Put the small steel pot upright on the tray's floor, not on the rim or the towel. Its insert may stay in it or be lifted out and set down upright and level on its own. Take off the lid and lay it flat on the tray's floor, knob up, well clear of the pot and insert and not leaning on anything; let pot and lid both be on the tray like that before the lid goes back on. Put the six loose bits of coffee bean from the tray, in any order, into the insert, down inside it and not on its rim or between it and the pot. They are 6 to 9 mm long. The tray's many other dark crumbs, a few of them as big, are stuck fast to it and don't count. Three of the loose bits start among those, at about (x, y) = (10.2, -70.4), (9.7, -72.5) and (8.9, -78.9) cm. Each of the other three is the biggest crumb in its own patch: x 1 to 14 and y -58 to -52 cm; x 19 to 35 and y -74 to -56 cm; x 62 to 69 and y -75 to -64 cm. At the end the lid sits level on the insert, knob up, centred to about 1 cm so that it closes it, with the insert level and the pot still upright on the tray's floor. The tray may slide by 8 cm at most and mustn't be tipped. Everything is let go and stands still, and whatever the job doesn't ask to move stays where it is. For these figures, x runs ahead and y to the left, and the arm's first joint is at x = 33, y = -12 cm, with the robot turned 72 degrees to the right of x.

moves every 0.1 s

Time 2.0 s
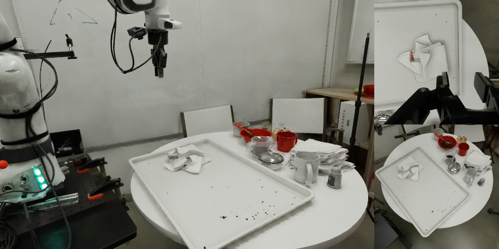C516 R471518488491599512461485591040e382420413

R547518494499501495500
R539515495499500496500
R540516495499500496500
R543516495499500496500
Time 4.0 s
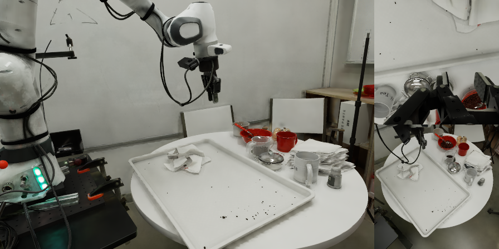C516 R524545479511599509469495595040e417432429

R549520494499501494500
R541516494499500495500
R542518494498500496500
R544518494498500496500
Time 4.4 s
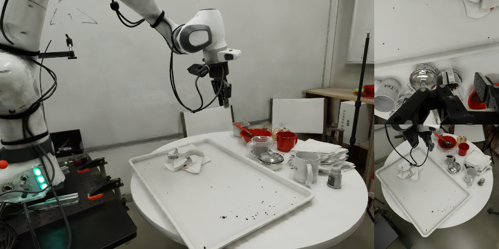C516 R534550478515599508471496596040e424437431

R550520494498501495500
R542517495499500495500
R544518494499500496500
R545519494499500496500
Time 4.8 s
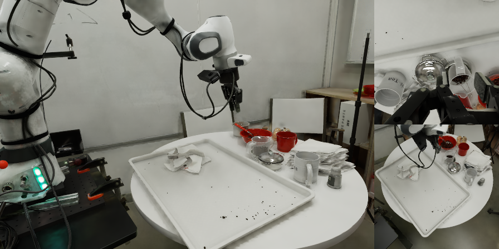C516 R544556476518598507473498596040e431443433

R550520493499500496500
R542517495499499497500
R544519495499499497500
R545521495
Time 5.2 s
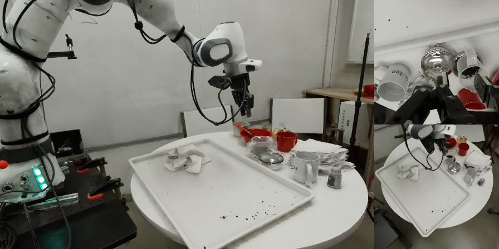C516 R555561474521598507474499597040e438451435

R549523495
R540519496
R537525497
R534527499
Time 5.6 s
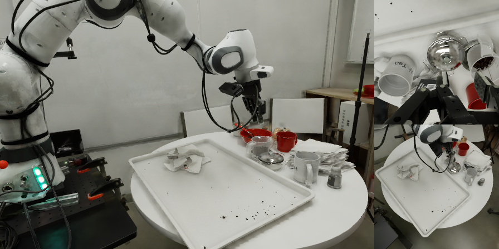C516 R566567472523597506474500597040e445461435

R532528500
R525522501
R521521502
R516518503
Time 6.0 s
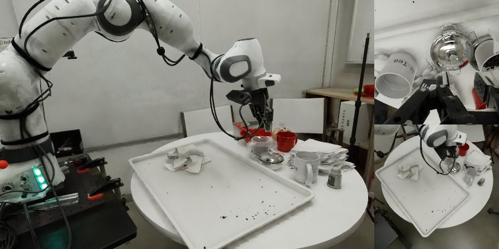C516 R572575471523597505474501597040e450470436

R513516503
R511514503
R509512502
R507508502
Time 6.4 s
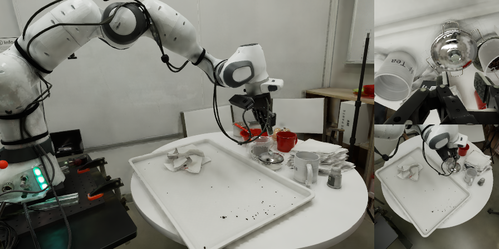C516 R574579472523597505474501597040e452476436

R506507502
R505507502501498502500
R504508502501498502500
R504510502
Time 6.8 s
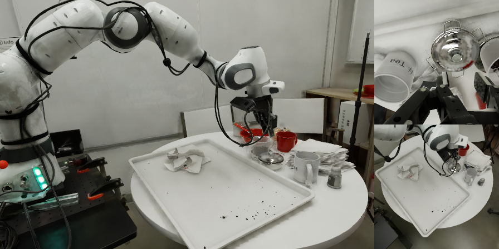C516 R576581472523597505474501596040e453478436

R503507502
R502505502
R502502502
R501500502
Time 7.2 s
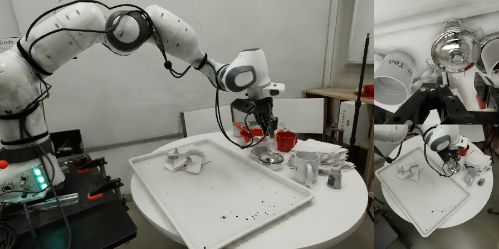C516 R576583472523597505474501596040e453480436

R501499502
hold
hold
hold
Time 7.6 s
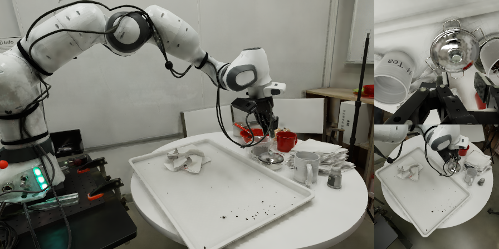C516 R576582472522597506473500596040e453481436

hold
hold
hold
hold
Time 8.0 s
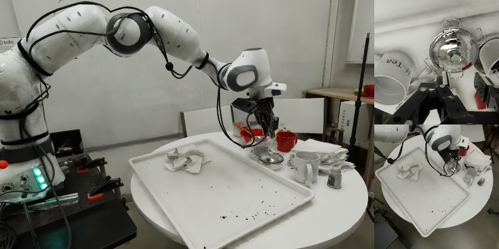C516 R576583472521597507472500596040e454482436

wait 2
R501511501
R503523502
R505533503
R507537504
R508534504500501500500
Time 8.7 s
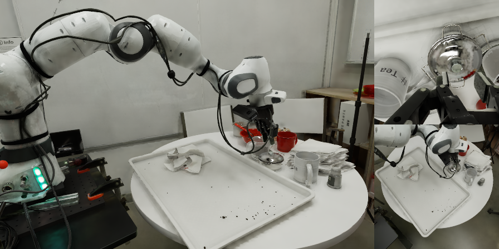C516 R576591473520598506472500596040e455488436

R509524504
R509518503
R509513502
R508512502
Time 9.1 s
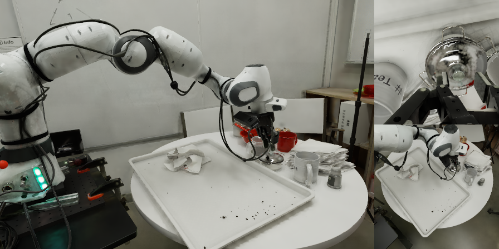C516 R578598473520598506472500596040e456496436

R507511502
R506510502
R505510502
R505510501
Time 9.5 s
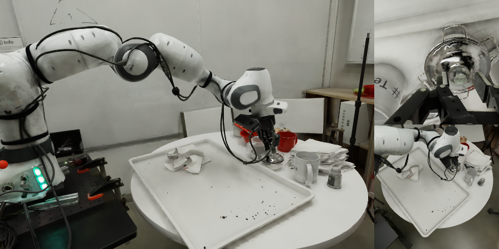C516 R579601474520598506471500596040e456501436

R505510501
R504507501
R503504501
R503501501
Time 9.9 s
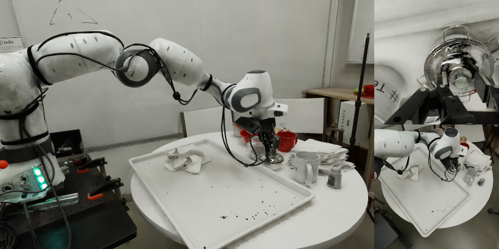C516 R579603474520598506471500596040e456505436

R502500501
hold
hold
hold
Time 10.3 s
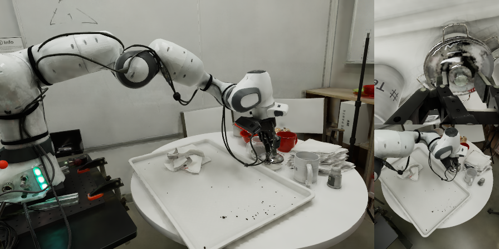C516 R580603474520598507472499596040e456506436

hold
hold
hold
hold
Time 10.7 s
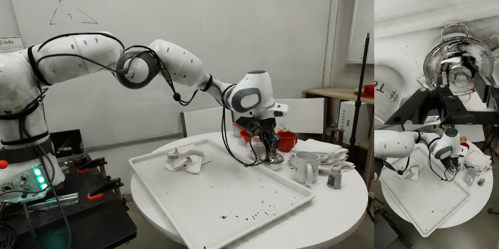C516 R580603474521598507473499596040e456506436

hold
R500499499499499500460
R500499499499499500460
R500499499499499500464
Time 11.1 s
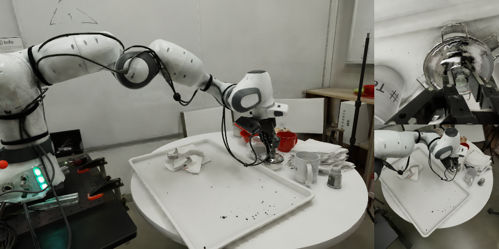C516 R580603474520598507473499596022e456506436

R500499499499499500474
R500488499499499500483
R499477499499499500483
R487470498499499500483
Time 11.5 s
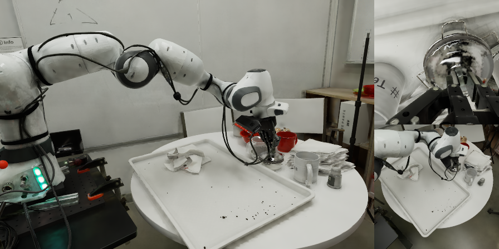C516 R580601474521598507473499596017e456506436

R479471496
R459468494
R446477492
R435486490
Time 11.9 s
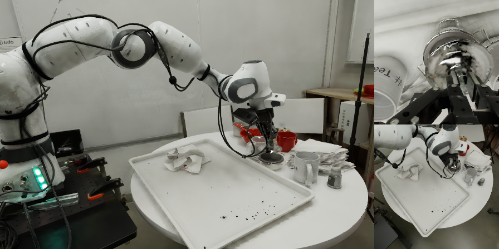C516 R577592475523597507473499596017e455490437

R424497487499499503490
R430504485499499503490
R432503485
R435498486
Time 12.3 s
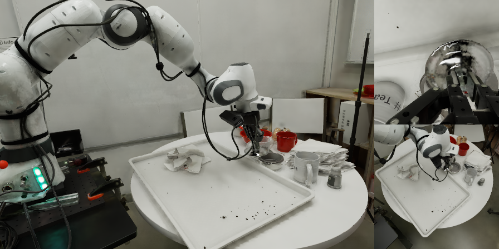C516 R562595473520598506473499596017e451475438

R434495487
R447492490
R450500491
R454508491
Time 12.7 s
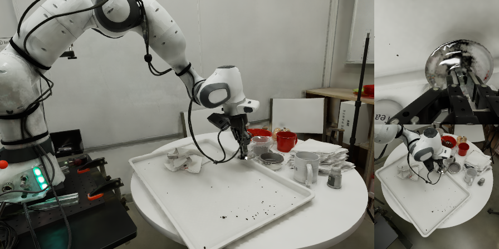C516 R550597471519598506472499596017e447467438

R460511492
R469517493
R479517495
R486516496
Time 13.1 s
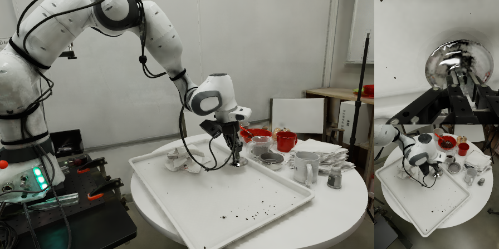C516 R542603469519598506472500596017e447466438

R492513498
R494512499
R496511499
R497510500
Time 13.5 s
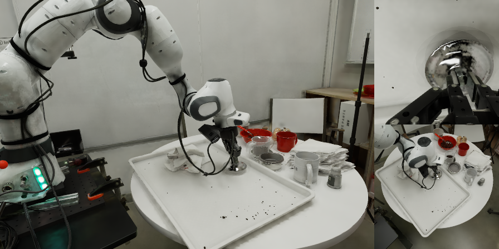C516 R541608469518598506472500596017e448468438

R498509500
R500508500
R501507501
R502507501
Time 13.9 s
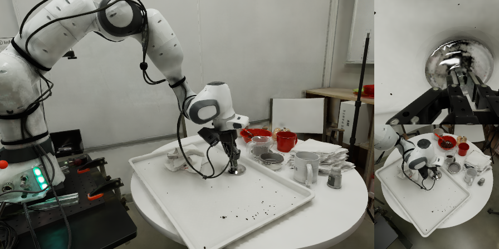C516 R540611469518598505472500596017e448470439

R502506501
R502504501
R502502501
R501501501501501498514
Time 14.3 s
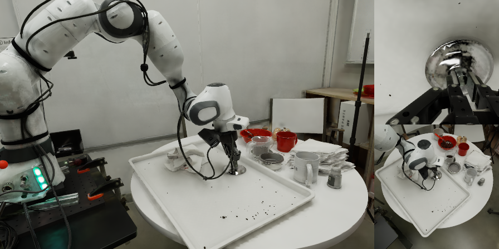C516 R541611469519598506472500596017e449471439

R500502501501501498514
R500501500501501498514
R499501500500501499505
hold
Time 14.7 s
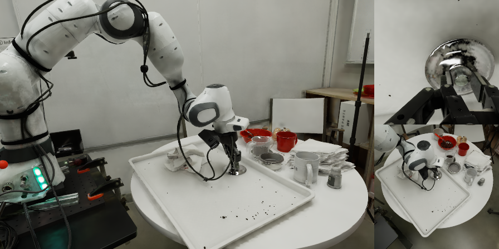C516 R541612469520598507473499596031e449471439

R497499500
R498499499
R498499498
R498499497
